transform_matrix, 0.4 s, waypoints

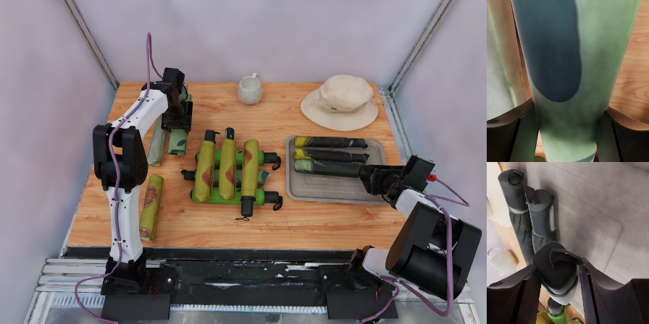R 307 -393 61, 71 -6 -71, -70 3 -71, 36. L 495 233 61, 36 5 -93, -3 -100 -7, 49. Camera -110 -2 859, 51 1 -86, -1 -100 -2
right matrix: -0.069 -0.705 0.706 0.307 -0.997 0.034 -0.064 -0.393 0.021 -0.709 -0.705 0.061; gripper: 0.036
left matrix: 0.932 -0.030 0.360 0.495 -0.051 -0.997 0.051 0.233 0.358 -0.066 -0.931 0.061; gripper: 0.049

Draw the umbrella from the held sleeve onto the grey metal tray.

right matrix: -0.074 -0.692 0.718 0.309 -0.997 0.037 -0.067 -0.394 0.020 -0.721 -0.693 0.063; gripper: 0.010
left matrix: 0.941 -0.033 0.338 0.492 -0.053 -0.997 0.052 0.233 0.335 -0.067 -0.940 0.057; gripper: 0.024
